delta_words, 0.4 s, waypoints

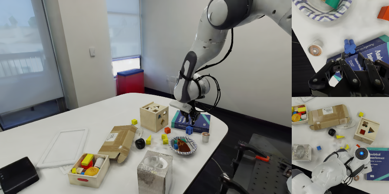R 259 512 867, 15 98 9, -62 2 78, 40. Camera 597, -1 36 93, 100 3 0

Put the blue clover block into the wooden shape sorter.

R left 6 down 43 near 2 tipaway 1 tipleft 1 open 7
